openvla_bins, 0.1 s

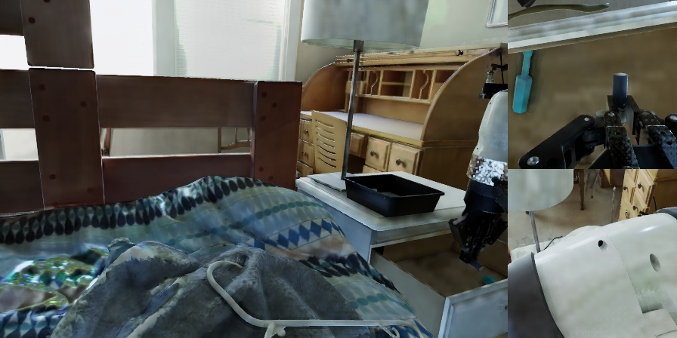R 454 184 728, -7 95 31, -96 1 -26, 14. Camera 359, 4 -97 -25

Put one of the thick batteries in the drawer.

128 137 130 128 128 128 0
